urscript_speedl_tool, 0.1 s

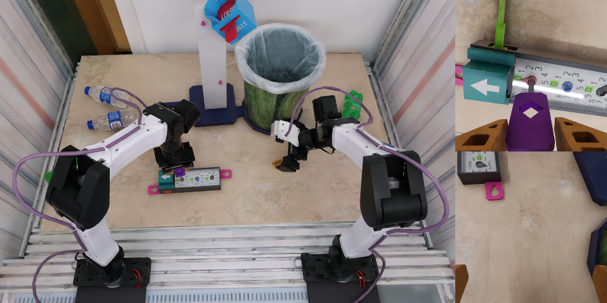R 142 858 498, -70 69 19, 13 -14 98, 93. L -146 866 433, 0 100 -1, 96 0 27, 30. Camera 967, 0 87 49, 100 1 0

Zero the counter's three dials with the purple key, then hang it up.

speedl(in_tool([0.000, 0.000, 0.000, 0.00, 0.00, 0.00]), a=5) # right
rq_move(0) # right
speedl(in_tool([0.000, -0.001, -0.023, 0.00, 0.00, 0.27]), a=5) # left
rq_move(203) # left
